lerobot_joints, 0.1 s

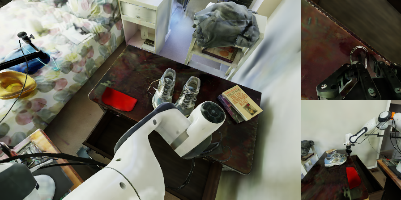R joints -60 50 38 -92 -38 129 -60, 604 -330 13, 1 0 -100, -79 61 -1, 21. Camera 378 -298 709, 35 30 -89, 66 -75 1
{"j1.pos": -60.2, "j2.pos": 50.1, "j3.pos": 37.8, "j4.pos": -92.0, "j5.pos": -37.6, "j6.pos": 129.4, "j7.pos": -59.7, "grip.pos": 24}

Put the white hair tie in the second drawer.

{"j1.pos": -60.1, "j2.pos": 49.9, "j3.pos": 37.4, "j4.pos": -92.4, "j5.pos": -37.6, "j6.pos": 129.5, "j7.pos": -59.3, "grip.pos": 24}
